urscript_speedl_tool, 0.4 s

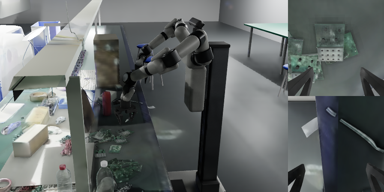R -37 686 2174, 1 100 -2, -99 1 -11, 89. L -103 743 1614, 1 100 1, 81 -1 58, 69. Camera 828, 0 34 94, 100 0 0

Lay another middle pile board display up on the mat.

speedl(in_tool([0.000, 0.000, 0.000, 0.00, 0.00, 0.00]), a=5) # right
rq_move(2) # right
speedl(in_tool([-0.006, -0.014, 0.020, 0.01, 0.00, -0.02]), a=5) # left
rq_move(60) # left
